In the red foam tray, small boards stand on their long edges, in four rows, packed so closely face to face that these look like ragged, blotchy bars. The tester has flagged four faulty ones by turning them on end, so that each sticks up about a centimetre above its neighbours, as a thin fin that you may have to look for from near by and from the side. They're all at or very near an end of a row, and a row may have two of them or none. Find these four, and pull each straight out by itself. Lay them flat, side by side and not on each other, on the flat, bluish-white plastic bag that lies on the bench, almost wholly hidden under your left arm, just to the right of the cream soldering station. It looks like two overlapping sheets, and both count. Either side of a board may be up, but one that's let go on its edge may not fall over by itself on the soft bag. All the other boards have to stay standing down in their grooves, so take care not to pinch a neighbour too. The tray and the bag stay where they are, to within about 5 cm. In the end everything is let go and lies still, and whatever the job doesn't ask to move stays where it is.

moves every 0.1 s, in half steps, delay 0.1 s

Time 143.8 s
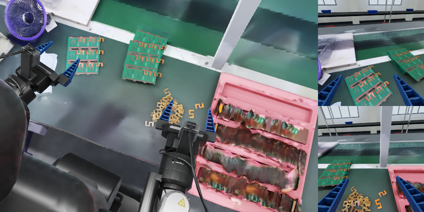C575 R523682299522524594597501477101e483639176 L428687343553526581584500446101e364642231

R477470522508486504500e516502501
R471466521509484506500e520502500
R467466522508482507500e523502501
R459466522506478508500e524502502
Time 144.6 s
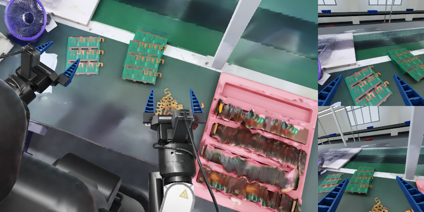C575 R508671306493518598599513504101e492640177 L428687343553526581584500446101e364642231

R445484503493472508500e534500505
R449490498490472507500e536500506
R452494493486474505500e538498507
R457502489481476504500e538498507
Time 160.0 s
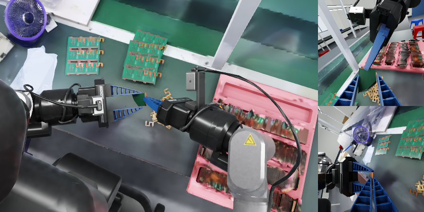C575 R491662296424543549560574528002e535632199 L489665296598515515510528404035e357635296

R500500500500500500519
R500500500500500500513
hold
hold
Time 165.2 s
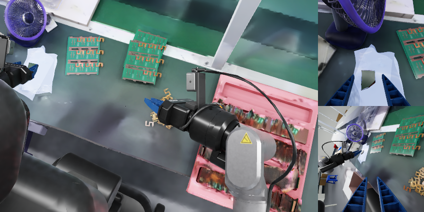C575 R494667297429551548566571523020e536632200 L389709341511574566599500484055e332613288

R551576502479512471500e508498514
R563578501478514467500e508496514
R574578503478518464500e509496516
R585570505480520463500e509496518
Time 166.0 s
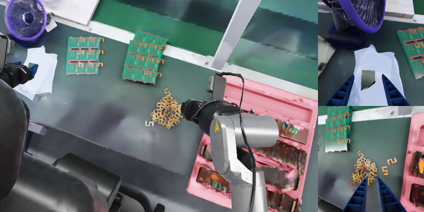C575 R527695299479589541594529485020e539630206 L389709341511574566599500484055e332613288

R590514508495520466500e506496515
R579506509499516471500e507496512
R565500507499514476500e505496511
R548496507500510483500e504496509
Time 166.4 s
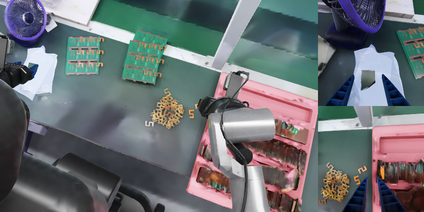C575 R545698300506591540596506471020e540630208 L389709341511574566599500484055e332613288

R528498504500506490500e502498506
R513500501499504496500e501500502
hold
hold
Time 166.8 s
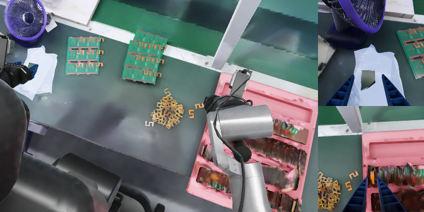C575 R550697301513591540595500468020e540629209 L389709341511574566599500484055e332613288

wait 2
R497514500
R494524499
R493528500
R496528498
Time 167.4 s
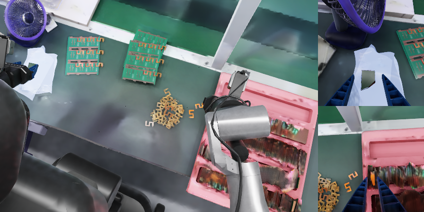C575 R549700301514591540594500467020e540630210 L389709341511574566599500484055e332613288

R498522497
R498518497
R499510498500500500481
R499504498500500500481
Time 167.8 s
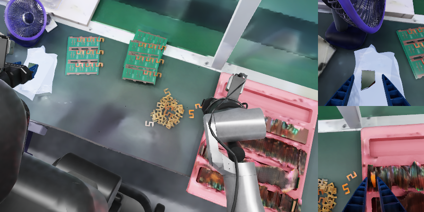C575 R549704301514591540594500467014e538632210 L389709341511574566599500484055e332613288

R498502501500500500492
hold
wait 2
R497492500
R497480500
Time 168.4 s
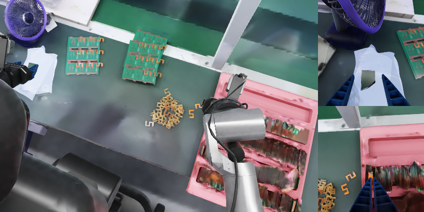C575 R550704301514591540594499467003e538632210 L389709341511574566599500484055e332613288

R497462502
R500452503
R502438506
R502430503
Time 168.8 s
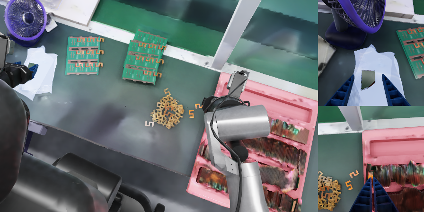C575 R548697300513591539594500467003e541629209 L389709341511574566599500484055e332613288

R505432504e536456501
R505442504e536452501
R507468502
R504488502
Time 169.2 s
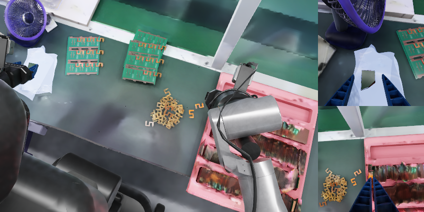C575 R549686301514591540594500467003e546623210 L389709341511574566599500484055e332613288

hold
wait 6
R494502499500498503498e499500498
R475508496499494508498e496506495
R451514491499488518498e490512493
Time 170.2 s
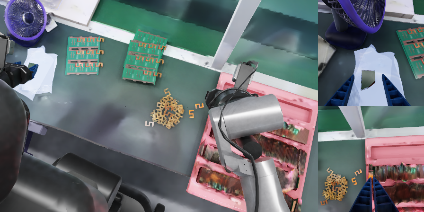C575 R548685301512591540595501468003e546622210 L389709341511574566599500484055e332613288

R426516487498484528498e486518491
R409512485498480534498e482522489
R397504484501476539498e479526488
R391492486505476544498e475528483
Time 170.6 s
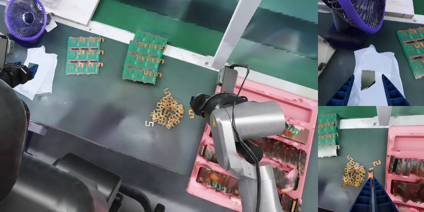C575 R531687298486591539596522483003e543626208 L389709341511574566599500484055e332613288

R390478489510478547498e473528483
R392462492517478547498e470528480
R404450494522480546498e470526480
R419440498524484542498e471524481
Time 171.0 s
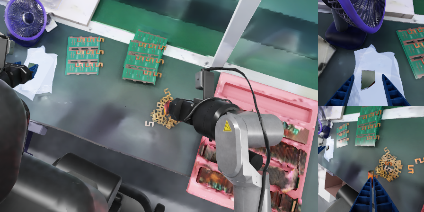C575 R507680296450576541584553504003e538631205 L389709341511574566599500484055e332613288

R436434500526488538499e473522483
R450436502525492534499e474518485
R467444502520496527499e479514488
R478458501517498520498e483510490
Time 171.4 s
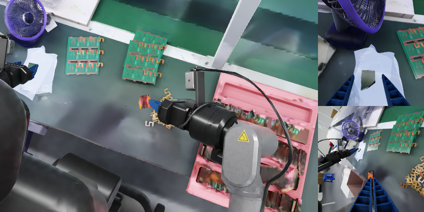C575 R493666296428552546566571524003e533635201 L389709341511574566599500484055e332613288

R490476500511498512498e490506493
R498494501e496502498
hold
hold
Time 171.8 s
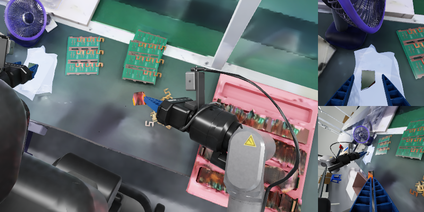C575 R491662296424543548561574529003e531636200 L389709341511574566599500484055e332613288

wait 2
L517498500502506499500e501502502
L563490498505522494500e507510502
L623476492509540486500e512522503
L673456479517556480500e519532506
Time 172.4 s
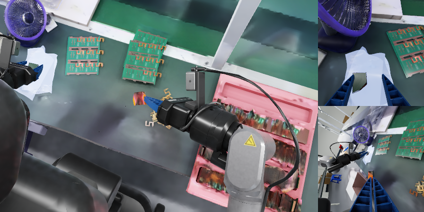C575 R491662297424543549560574529003e531636200 L398708340521572567596498473055e333614288

L706436460527570475500e528540507
L721416437533578474500e533544508
L717398413538580474500e536544508
L698386392545578474500e540544510
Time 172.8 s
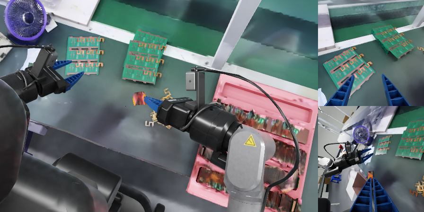C575 R491662297424543549560574529003e531636200 L435696332559555559574493433055e338621289

L671386377548574475500e540540510
L637396375546566478500e539536509
L602412388541554482500e534528510
L568434410534540485500e528520507
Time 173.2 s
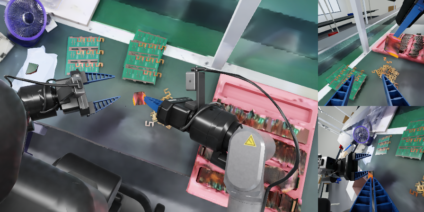C575 R491662297424543549560574529003e531636200 L474670305594523527524517404055e346630291

L537462446520524490500e516512505
L513486478508510497500e507504502
L502498496
hold
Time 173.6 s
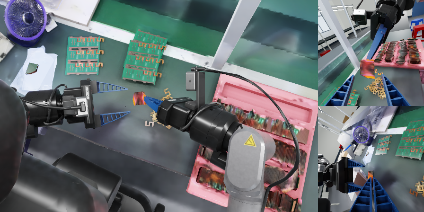C575 R491662297424543549560574529003e531636200 L481663296598515515511528405055e349632292

hold
hold
L512502503
L525502507
L519502506
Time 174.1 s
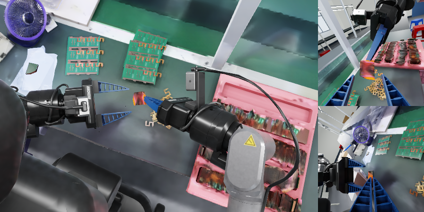C575 R491662297424543549560574529003e531636200 L482663296598515515510528405055e350633292

Re520480493 L515502504502500499494
Re524478492 L516506505500498500494
R501504494 L516504505
L512504503
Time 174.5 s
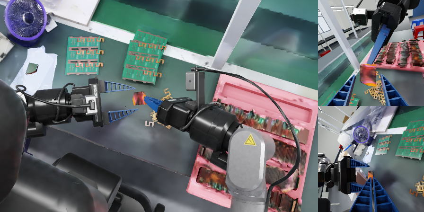C575 R491662297424543548560574529003e533634199 L486664297598514516511528405050e354634294

L507502502
L507502502
Re515484497 L510504503
Re515486497 L511504502
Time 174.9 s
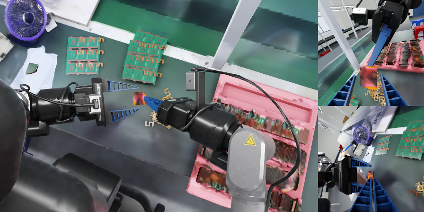C575 R491662297424543549560574529003e534633199 L488664297598514516511528405049e356635295

L511504502
L507502502
L501502502501500502460
L500504500501500502460
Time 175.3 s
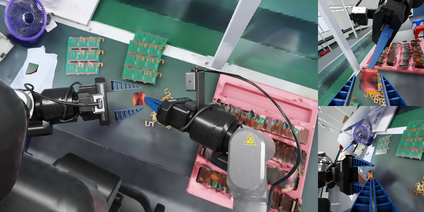C575 R491662296424543549560574529003e535632199 L490664298598514516511528405043e358636296

L500502500500500500464
L500502500500500500466
L500502500500500500466
L500502500500500500466
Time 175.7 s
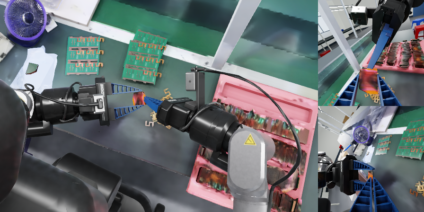C575 R491662296424543549560574529003e535632199 L490664298598514516511528405035e358635296

R500500500500500500519
R500500500498500501519
R501500502500500500513
hold
hold
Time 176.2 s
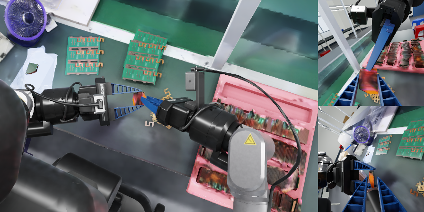C575 R491662296424543548560574529020e535632199 L490664298598514516511528405035e357636296

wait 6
L486510518494492502490e492498496
L446542562477470509490e469492481
L386588608456442518490e441480464
L317626629441418524490e422468448
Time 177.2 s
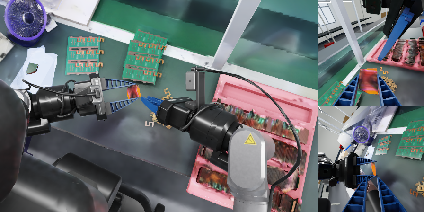C575 R491662297424543549560574529020e535632199 L482671307593521529526517405035e353634293

L254646618437404529490e412454438
L208644585439398532490e414440437
L190622541449402532490e425432441
L212588503461412531490e440434452
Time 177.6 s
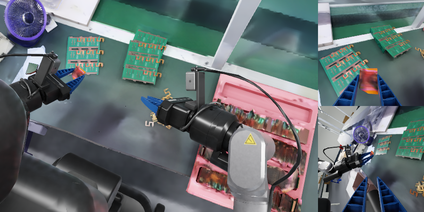C575 R491662297424543549560574529020e535632199 L429699329550558564582492444035e338625282

L267554480473432527490e457446465
L357524478486460518490e475464479
L445506489496486508490e490484493
L493498498
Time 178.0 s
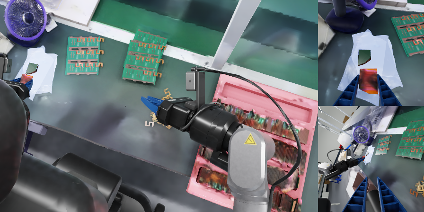C575 R491662297424543549560574529020e535632199 L389710327512574566598500483035e329616275

hold
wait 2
L500508500
L501518502
L502524503
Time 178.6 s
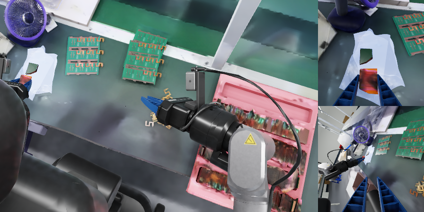C575 R491662297424543549560574529020e535632199 L388711326511574566599501483035e329616275

L502524503
L501520502
L501516502
L501508502499500498514
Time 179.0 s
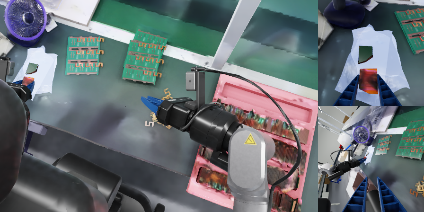C575 R491662297424543549560574529020e535632199 L388715327511574566599501483035e331619274

L501502502500500500512
L498500501500500500510
hold
hold
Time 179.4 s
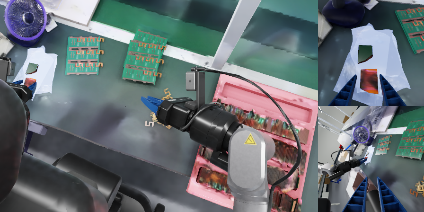C575 R491662297424543549560574529020e535632199 L388716327511574566599500483045e331619274

hold
L500486500
L500474500
L500468500500500500510
L500470500500500500510
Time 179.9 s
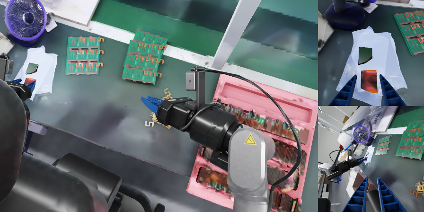C575 R491662297424543549560574529020e535632199 L388712327511574566599500483047e330617275

L500482500500500500506
L500494497
hold
hold
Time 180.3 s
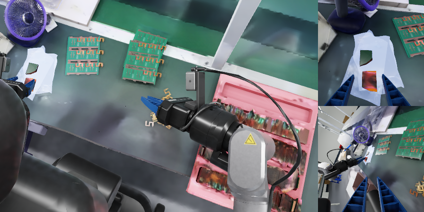C575 R491662297424543549560574529020e535632198 L388709327511574566599500483055e329615276

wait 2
R530518500498508494500e500496490
R612564494495526479500e498488467
R720616465490544460500e495476439
R807648401480556443500e492462419
R699594416483538463500e493474446
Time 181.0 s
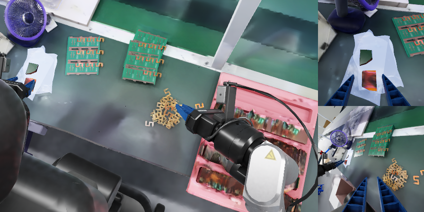C575 R523678292447559561580559512020e535629191 L388709327511574566599500483055e329615276

R707582366478534459500e491468444
R778584281467538438500e489452431
R695556327472532458500e492462449
R650524326474524467500e492464459
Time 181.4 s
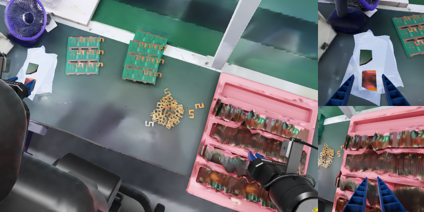C575 R568695264486580558595528484020e533622180 L388709327511574566599500483055e329615276

R662510295466520460500e493460460
R630502318470518470500e494466468
R544496428490506490500e498486487
R508498484
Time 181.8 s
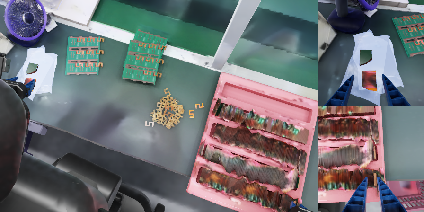C575 R597698228513591540595501468020e532615172 L388709327511574566599500483055e329615276

hold
hold
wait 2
R501512502
R503524500
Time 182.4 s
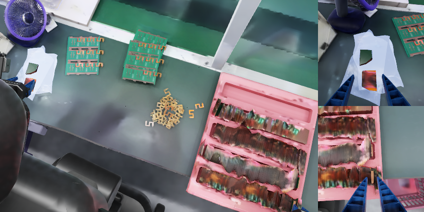C575 R598698227513591540595500468020e532615172 L388709327511574566599500483055e329615276

R500528503
R500528503
R500522503
R500518503
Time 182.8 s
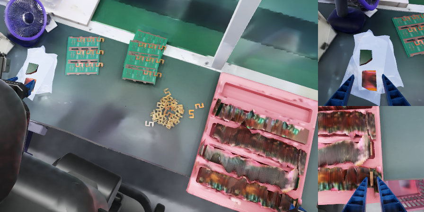C575 R598703227513591540595500468020e532617174 L388709327511574566599500483055e329615276

R500510503500500500480
R500504503500500500480
R501502502499500498492
hold
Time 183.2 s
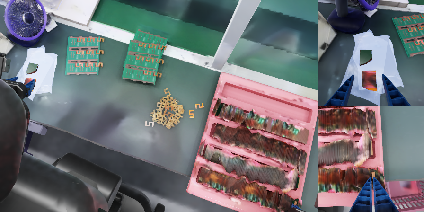C575 R598704227513591540595501468003e532618175 L388709327511574566599500483055e329615276

hold
hold
R502488499
R502476499
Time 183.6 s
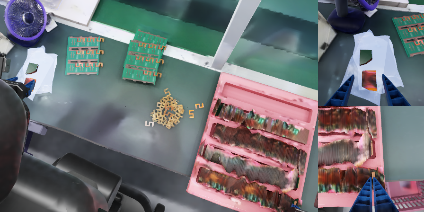C575 R598704227513591540595500468003e532618175 L388709327511574566599500483055e329615276

R502458499
R501446502
R498432501
R497424500
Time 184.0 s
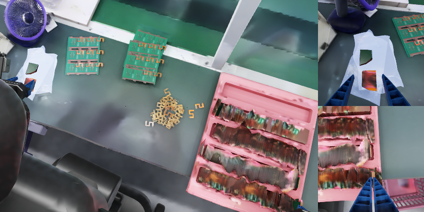C575 R599695227514591540594500467003e532613172 L388709327511574566599500483055e329615276

R499430498
R497440500
R497468500
R497492500
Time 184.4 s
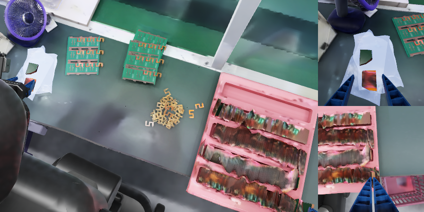C575 R599682227514591540594499467003e533607168 L388709327511574566599500483055e329615276

R494502499
R494500499
R494500499
R496500501
hold
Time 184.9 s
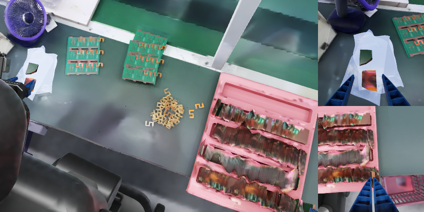C575 R599682227514591540595499468003e533607168 L388709327511574566599500483055e329615276

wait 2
R479508523505500506499e501510504
R424524583515494521499e499532516
R351536659527486540499e500560534
R282522717536476556499e499580556
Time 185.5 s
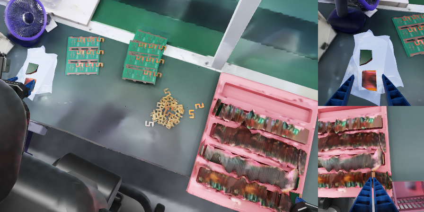C575 R587685238503589546595512470003e532611170 L388709327511574566599500483055e329615276

R354504642523482535499e500552540
R327478647524476537499e499554550
R240444683529462556499e498572578
R307450629521468539499e499552560
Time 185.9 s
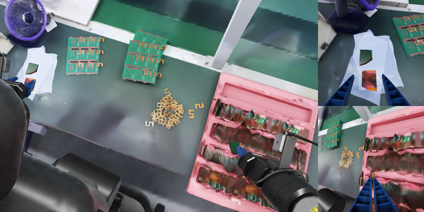C575 R547684273466573560587548490003e532623180 L388709327511574566599500483055e329615276

R319430598519466533499e497544564
R273404590519458543499e494548579
R272390571520452537499e493544582
R365430529510470520499e497524554
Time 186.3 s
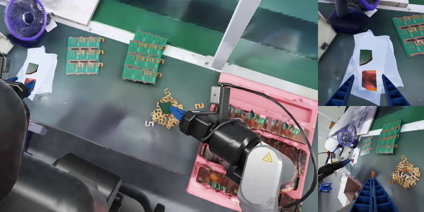C575 R503668294432549554567571520003e531634194 L388709327511574566599500483055e329615276

R447470512506488508499e499508523
R490494503
hold
hold
